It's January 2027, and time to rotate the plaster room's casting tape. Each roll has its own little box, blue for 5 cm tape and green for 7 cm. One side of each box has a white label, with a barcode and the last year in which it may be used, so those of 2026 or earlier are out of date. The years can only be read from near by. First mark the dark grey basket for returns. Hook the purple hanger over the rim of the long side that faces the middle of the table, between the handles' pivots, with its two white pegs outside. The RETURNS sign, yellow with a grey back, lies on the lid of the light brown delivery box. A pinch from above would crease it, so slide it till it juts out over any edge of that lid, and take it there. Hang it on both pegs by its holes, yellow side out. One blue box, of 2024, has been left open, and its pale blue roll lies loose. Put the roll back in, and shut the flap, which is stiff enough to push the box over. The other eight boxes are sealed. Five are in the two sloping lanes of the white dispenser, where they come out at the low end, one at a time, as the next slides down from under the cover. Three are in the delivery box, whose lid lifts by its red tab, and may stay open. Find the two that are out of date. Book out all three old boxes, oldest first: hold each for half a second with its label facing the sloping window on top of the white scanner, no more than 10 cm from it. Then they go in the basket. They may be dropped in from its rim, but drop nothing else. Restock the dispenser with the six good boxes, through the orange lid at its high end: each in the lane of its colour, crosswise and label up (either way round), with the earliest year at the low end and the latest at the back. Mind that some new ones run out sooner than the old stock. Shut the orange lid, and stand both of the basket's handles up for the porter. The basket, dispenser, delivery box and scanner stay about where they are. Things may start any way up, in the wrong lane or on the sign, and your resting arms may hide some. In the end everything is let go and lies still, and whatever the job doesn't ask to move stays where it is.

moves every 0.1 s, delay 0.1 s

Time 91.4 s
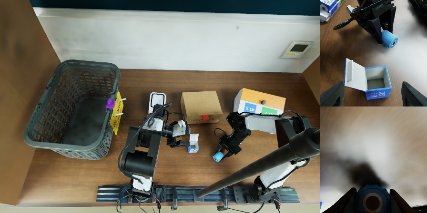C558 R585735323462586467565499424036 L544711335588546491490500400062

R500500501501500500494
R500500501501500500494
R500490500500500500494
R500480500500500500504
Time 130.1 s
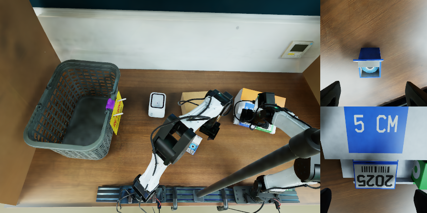C558 R625716364510592538596500474089 L557705339497600493584499446070

L498505503
L499502502
L499502502
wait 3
L498507503500500500500
L497514505500499500500
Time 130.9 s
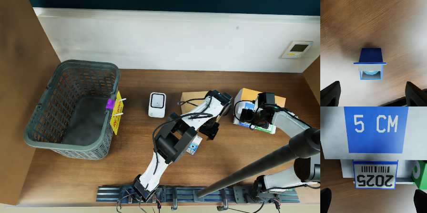C558 R625716364510592538596500474089 L557707339496600492584499446070

L496520505
L494524500
L494525496498500503500
L494524495
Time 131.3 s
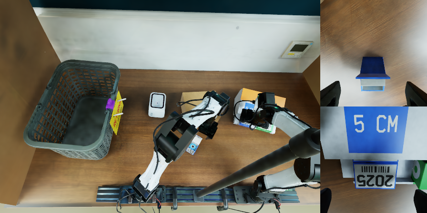C558 R625716364510592538596500474089 L557712342498600493585498448070

L494524494
L494524494
L494518494
L494511494
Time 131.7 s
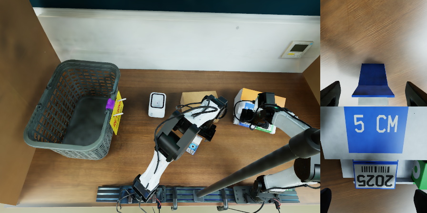C558 R625716364510592538596500474089 L557718341497600493585499448070

L495506496
L496506496
L496505496499501501495
L496505496499501501495
L497504497500501501490
